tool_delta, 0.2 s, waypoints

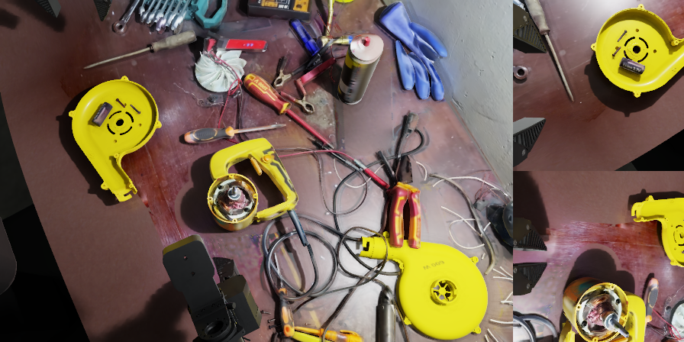R -70 712 66, -21 87 44, 90 0 43, 15. L -314 652 509, -2 99 -17, -100 -1 9, 79. Camera 778, 0 95 31, 100 0 0

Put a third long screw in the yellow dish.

R454523493499498503502 L500500500500500500501
